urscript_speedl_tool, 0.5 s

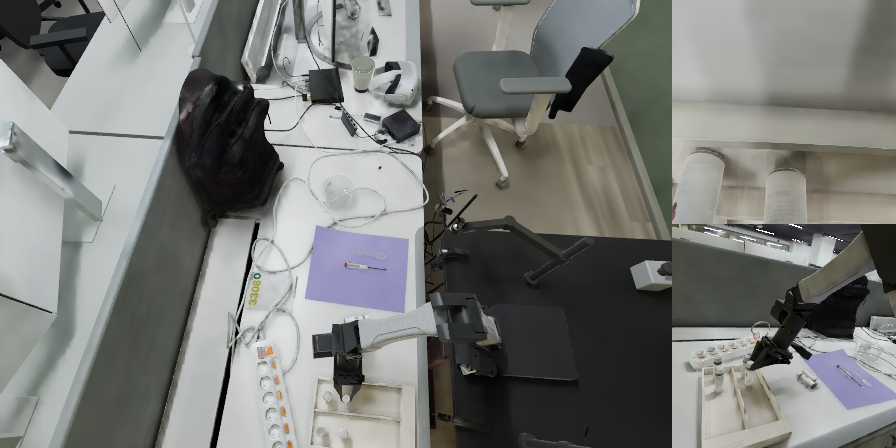R 31 1072 29, -4 89 -46, 100 2 -4, 20. Camera 1155, 0 89 45, 100 0 0

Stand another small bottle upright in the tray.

speedl(in_tool([0.000, -0.001, 0.001, 0.00, -0.01, 0.00]), a=5)
rq_move(255)
